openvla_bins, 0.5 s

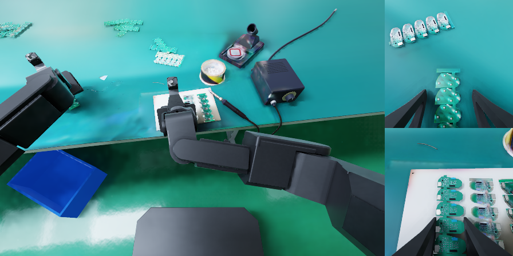R -51 -48 541, -14 -25 96, 98 -15 10, 36. L -435 -122 585, -42 -4 91, 76 -57 32, 61. Base. Camera 460, 0 -50 -87

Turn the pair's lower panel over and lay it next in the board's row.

128 127 128 128 129 129 130 127 129 128 129 128 128 63 128 128 128
